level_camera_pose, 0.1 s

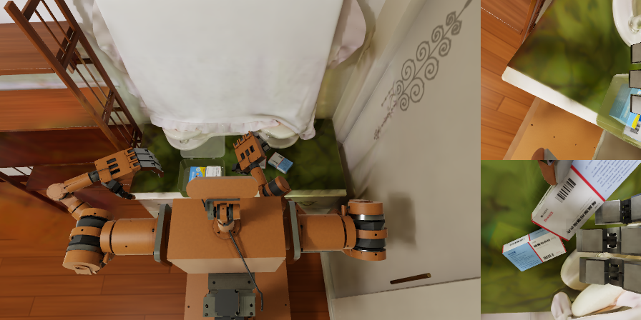R 54 1197 653, 50 86 -8, -50 22 -83, 39, tips -131 -51 134, -157 -112 126, -112 -123 127, -89 -148 114. L -479 1119 488, -8 97 -21, 24 23 94, 115, tips -132 40 142, -207 171 112, -182 200 111, -151 224 101. Camera 1270, -1 87 48, 100 2 0
R513799413550586492450522417039t500500500i500500500m500500500r500500500 L380780372492597479524523594115t500500500i500500500m500500500r500500500

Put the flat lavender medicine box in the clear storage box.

R512798415550587494450523416037 L380780372492597479524523594114
